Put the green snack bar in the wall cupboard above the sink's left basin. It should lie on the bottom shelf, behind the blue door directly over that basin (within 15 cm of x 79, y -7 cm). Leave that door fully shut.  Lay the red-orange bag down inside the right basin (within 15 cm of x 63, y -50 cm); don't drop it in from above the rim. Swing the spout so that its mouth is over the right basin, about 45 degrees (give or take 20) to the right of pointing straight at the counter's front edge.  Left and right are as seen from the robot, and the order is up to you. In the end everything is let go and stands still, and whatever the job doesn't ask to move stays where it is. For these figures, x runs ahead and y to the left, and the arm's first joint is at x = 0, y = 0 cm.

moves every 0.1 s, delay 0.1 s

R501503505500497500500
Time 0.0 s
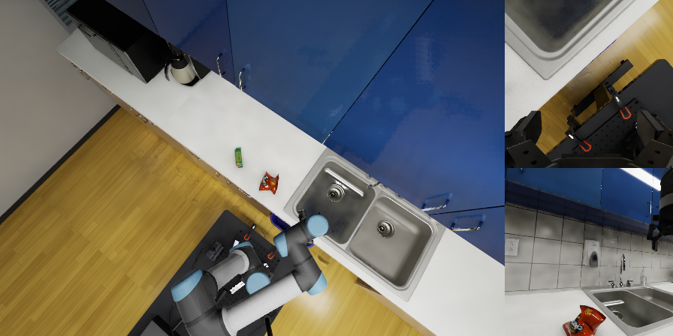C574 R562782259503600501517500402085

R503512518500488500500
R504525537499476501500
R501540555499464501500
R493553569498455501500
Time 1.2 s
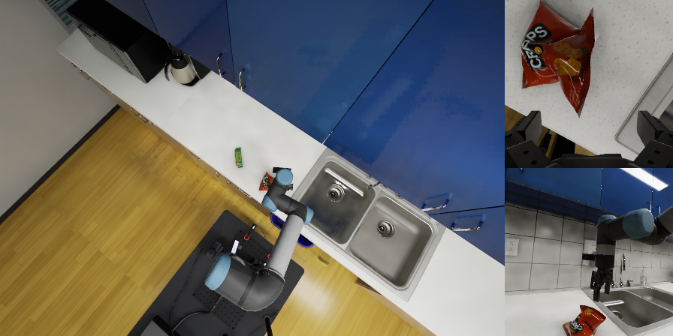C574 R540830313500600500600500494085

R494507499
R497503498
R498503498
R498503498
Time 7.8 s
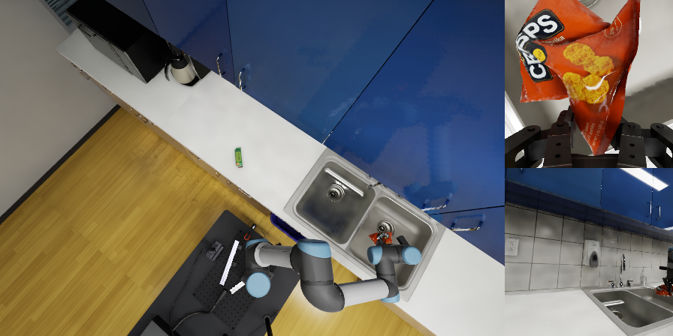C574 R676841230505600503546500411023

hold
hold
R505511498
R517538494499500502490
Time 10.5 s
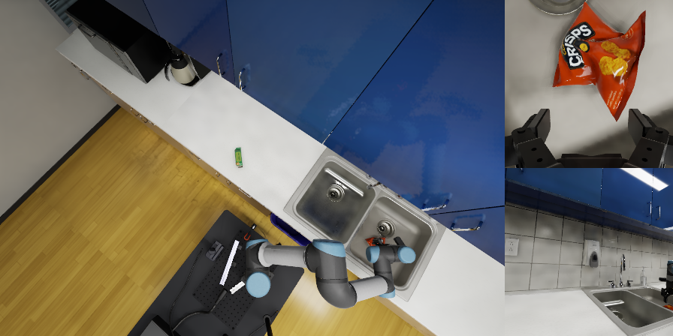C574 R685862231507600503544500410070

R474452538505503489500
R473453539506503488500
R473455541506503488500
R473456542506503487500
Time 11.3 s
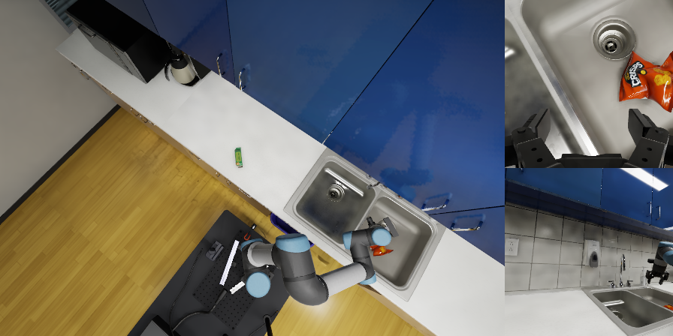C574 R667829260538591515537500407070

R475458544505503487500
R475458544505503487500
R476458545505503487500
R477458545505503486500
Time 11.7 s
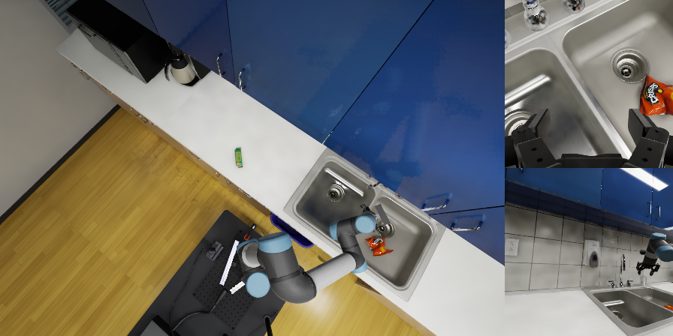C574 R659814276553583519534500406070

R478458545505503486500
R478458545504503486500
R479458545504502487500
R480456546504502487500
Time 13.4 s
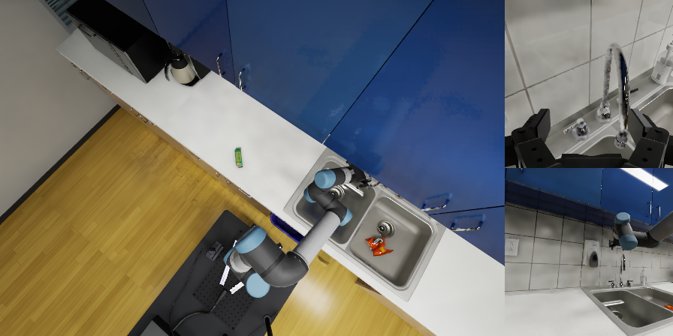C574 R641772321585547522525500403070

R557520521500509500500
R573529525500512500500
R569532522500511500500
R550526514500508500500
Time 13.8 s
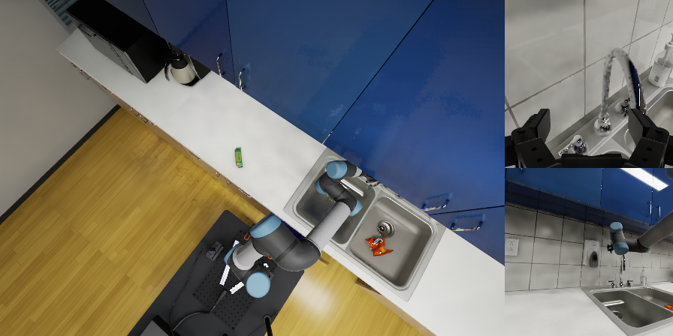C574 R661779329587547513515500401070

R524514506500504500500
R507504500
hold
hold
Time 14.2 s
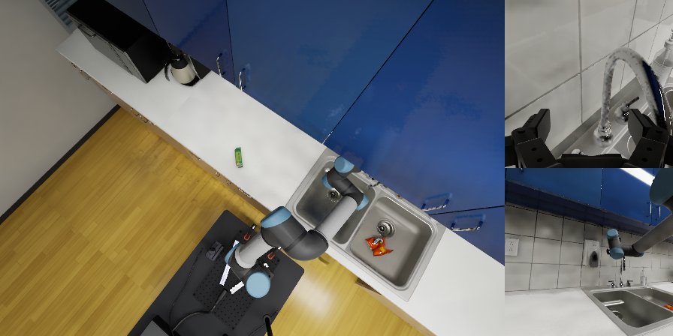C574 R670785331588547509510500400070

hold
R501500497
R502499495
R502499493
R502498493
R502499492
R502498491
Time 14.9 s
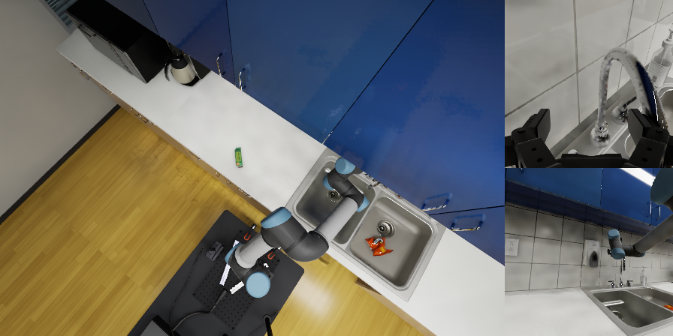C574 R671785329588547508510500400070

R502498489
R502498488500499500500
R503497486500497499500
R504497484500496499500
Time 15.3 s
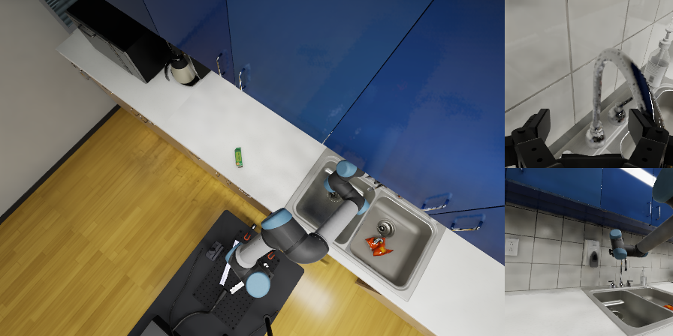C574 R672785326588547509510500401070

R505497483500496498500
R505497485
R506497486500497498500
R507496487501496499500
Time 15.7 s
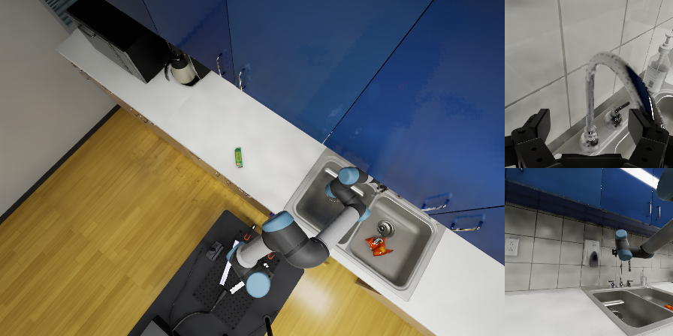C574 R674785320588546513515500401070

R508496485501495498500
R507496487501496498500
R508496487500496498500
R510496489500496498500
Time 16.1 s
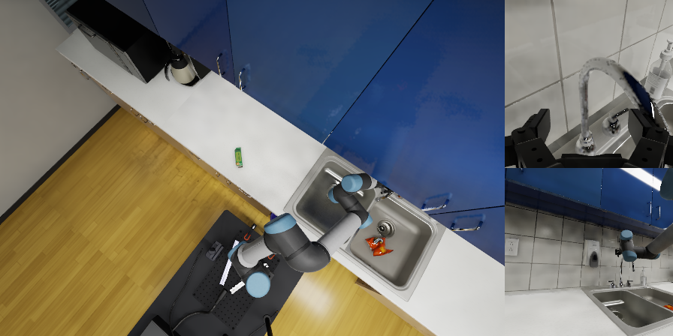C574 R676784316588544518520500402070

R511495488500495498500
R509496489501495498500
R510497489501495498500
R511497490501494498500
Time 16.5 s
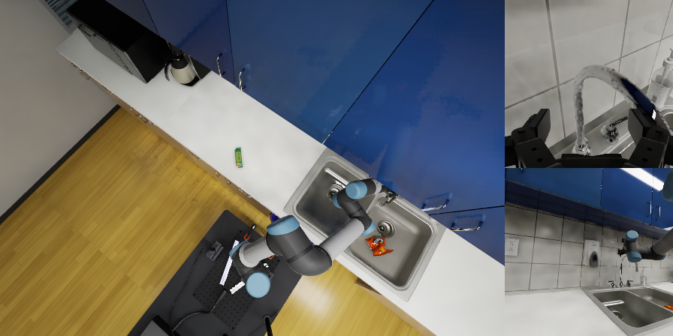C574 R680783312588542523526500403070

R513496490500494497500
R511498492500494498500
R512498493501494497500
R513499493501493498500
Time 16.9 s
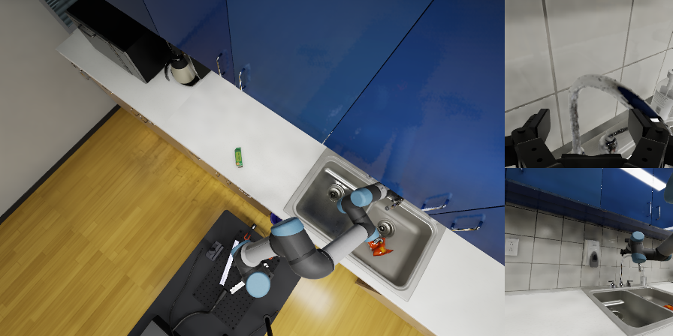C574 R685781309587539530533500406070

R515499493501493497500
R513500494500494498500
R513500495501493497500
R514499496501492497500
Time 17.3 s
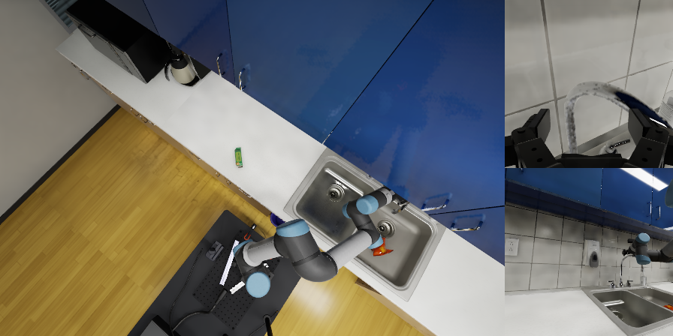C574 R689781307585536538541500409070

R516499496502491497500
R515498497501493498500
R515499496502492497500
R515499497502491497500
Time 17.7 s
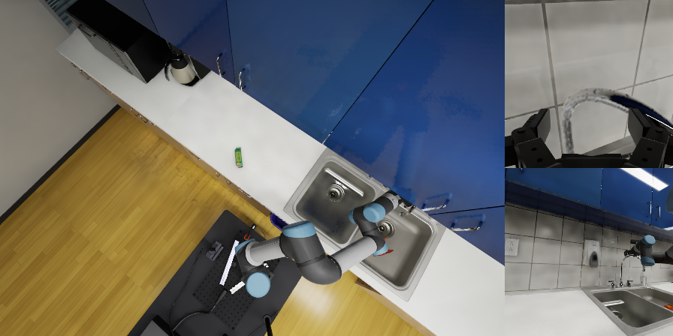C574 R694780306582532547550500413070

R516500497502490496500
R514499498502492497500
R512499498502493497500
R511499498502493498500
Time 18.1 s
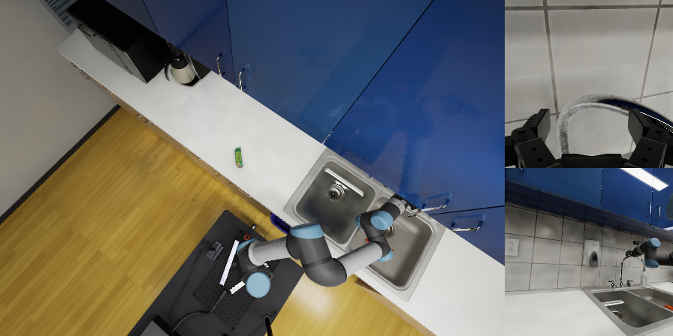C574 R699780305578528557559500419070

R509500498501494498500
R507500499501495498500
R497495501502497497500
R488490502504497495500
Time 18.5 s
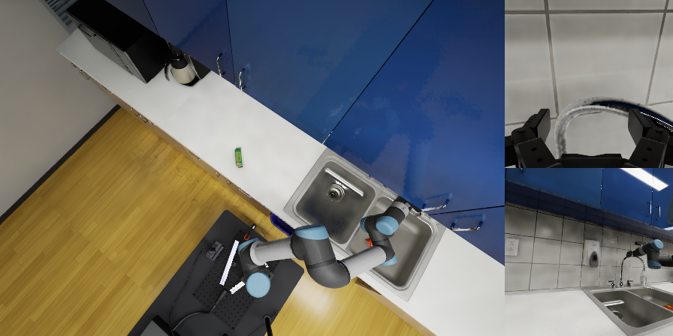C574 R702780304574525563565500424070

R473482504507496492500
R464476506509494490500
R454468508512492488500
R450465509514491486500
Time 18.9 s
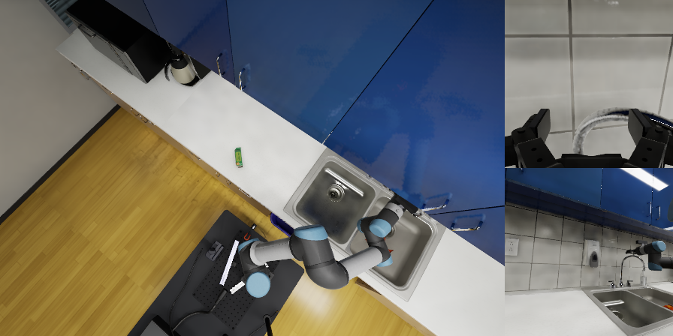C574 R693773306572511568569500427070

R446463510515491486500
R445463509515491486500
R445463509516491487500
R445463509516491487500
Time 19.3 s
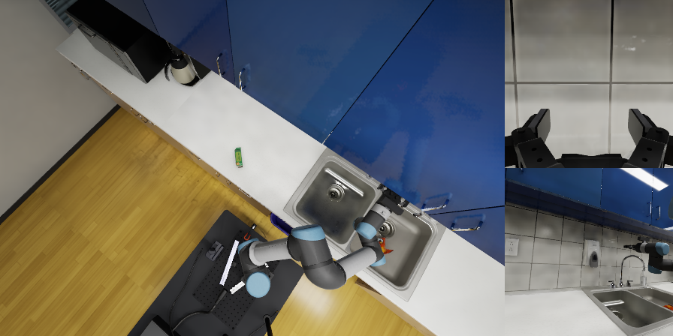C574 R674760309564486576576500435070

R445463510517491488500
R445464510516491489500
R445464509517491489500
R445465509517491489500
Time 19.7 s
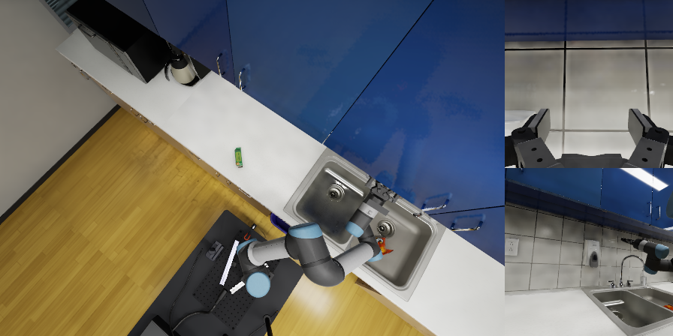C574 R655747312551461576583500444070

R445464509518491490500
R446464509518491491500
R449466508517491492500
R451467507517492491500
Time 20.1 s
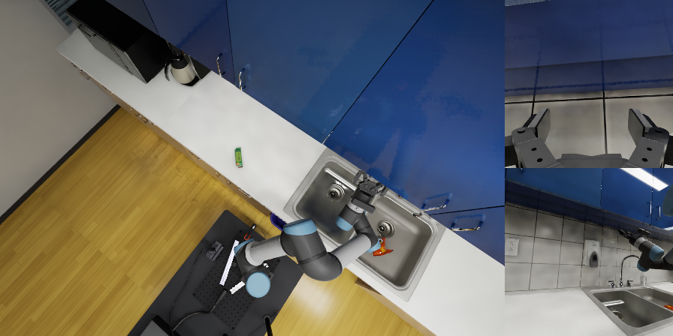C574 R636735315537439570589501454070

R460473505513494493500
R468478504511495495500
R483488503505497498500
R492493502503498499500
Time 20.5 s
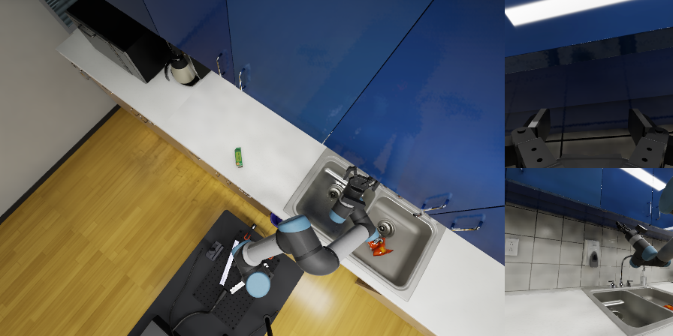C574 R623726317527426562592500461070

hold
R499498500
hold
hold
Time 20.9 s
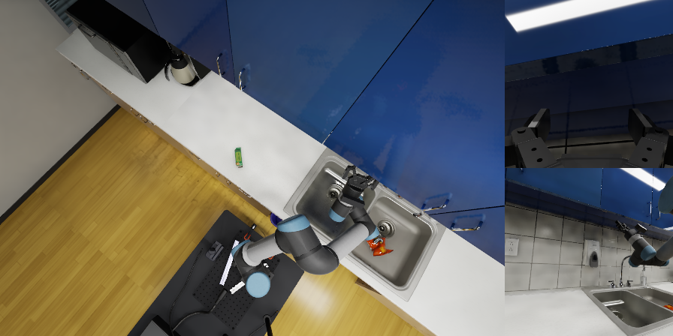C574 R622725318526425561592501462070

hold
R500494502
R501490504500500499500
R500482503
R499478501
R497480498
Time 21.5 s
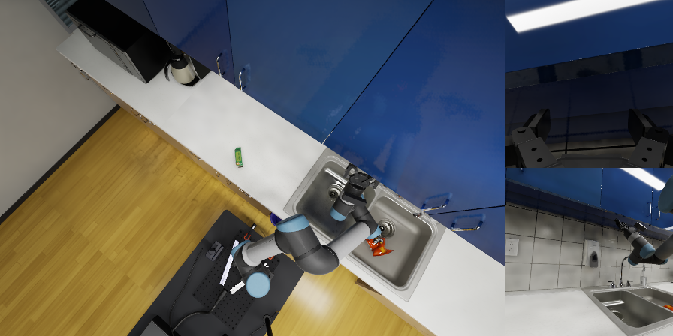C574 R622721319525425561592500462070

R496484496
R495491495
R496496494
R497500495
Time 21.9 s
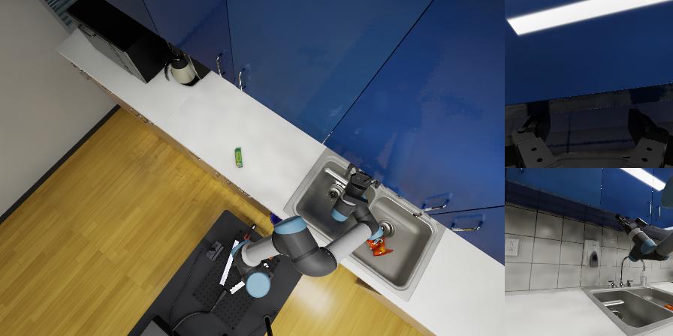C574 R621716318525425561592500462070

R497500494
R497500494
R497499493
R497499493
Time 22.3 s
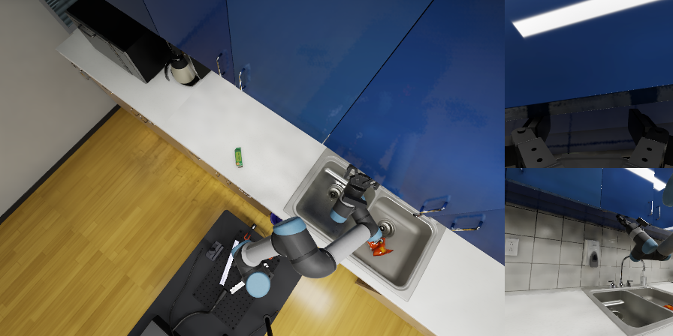C574 R620716316525425561592500462070

R496499492
R495500490
R494500488
R492500487
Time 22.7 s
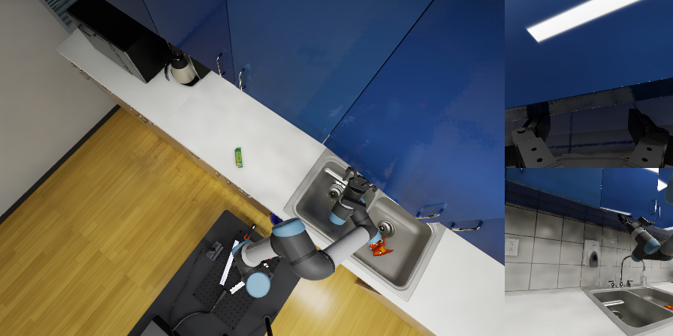C574 R618716313525425561592500462070

R490499486
R489499485
R490499486
R489499487
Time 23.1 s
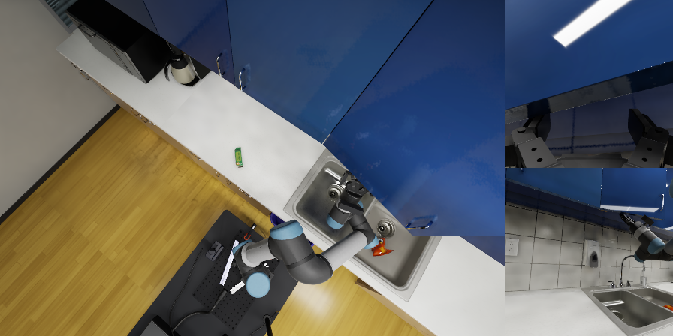C574 R615716309525425561592500462070

R489499487
R488500487
R488500488
R488500489
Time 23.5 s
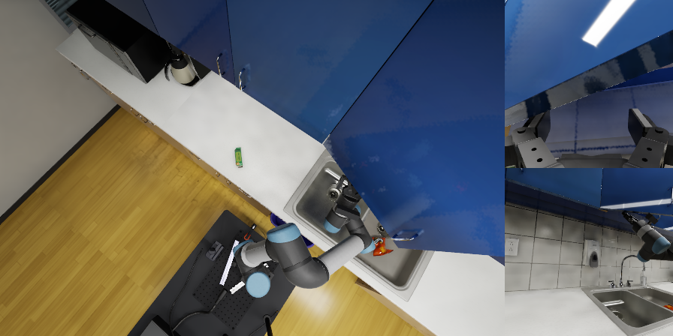C574 R611716305525425561592500462070

R487499489
R486499489
R487499489
R487499490
